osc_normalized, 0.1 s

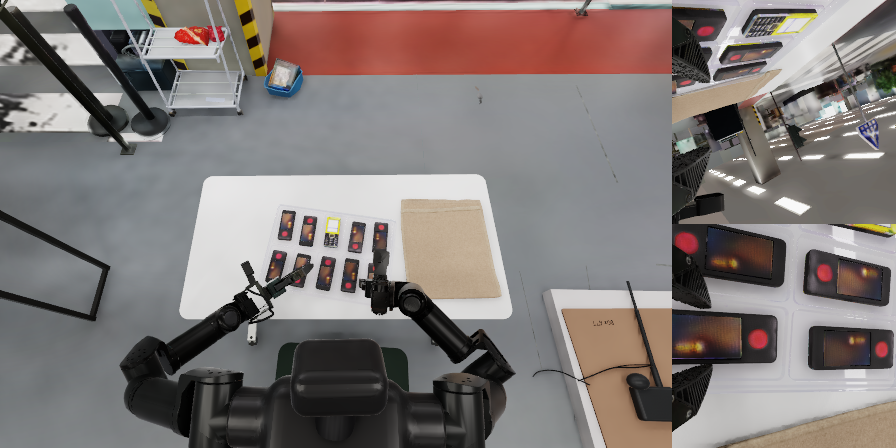R 393 -120 35, 41 -2 -91, -6 -100 0, 53. L 421 99 126, 57 -82 0, -31 -21 93, 61. Camera 66 -10 1243, 42 3 -91, 3 -100 -2

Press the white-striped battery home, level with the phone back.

[-0.022, 0.003, 0.033, 0.000, 0.000, 0.000, -0.05, 0.000, 0.000, 0.000, 0.000, 0.000, 0.000, -0.31]
